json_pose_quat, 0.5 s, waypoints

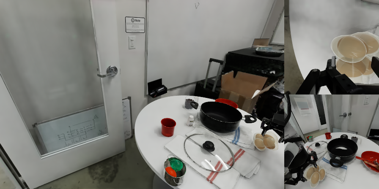R 363 -140 90, 4 0 -100, 96 26 3, 60. Camera 329 717 612, 72 -52 -46, -58 -81 1
{"arm": {"position": [0.363, -0.140, 0.090], "rotation": [0.014, 0.608, 0.794, 0.011], "gripper": 0.060}}

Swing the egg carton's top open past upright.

{"arm": {"position": [0.338, -0.146, 0.075], "rotation": [0.015, 0.599, 0.800, 0.020], "gripper": 0.062}}
